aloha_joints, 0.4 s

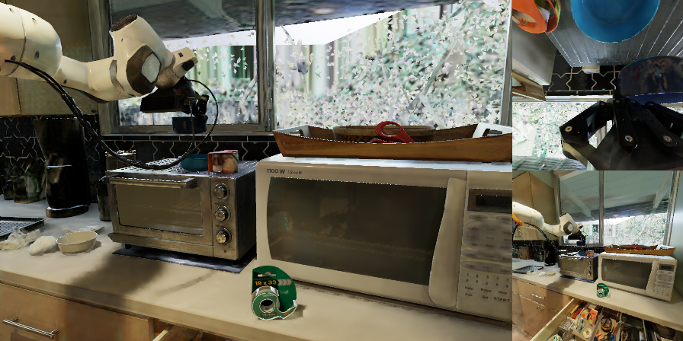R joints 3 25 -1 -71 -4 148 5, 869 31 405, 77 -1 -63, 1 100 0, 6. Camera 40 -600 412, 86 48 -16, 48 -88 -3
[0.058, 0.441, -0.022, -1.234, -0.072, 2.592, 0.082, 0.07]

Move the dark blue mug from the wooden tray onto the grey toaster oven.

[0.202, 0.338, -0.032, -1.444, -0.102, 2.713, 0.120, 0.00]
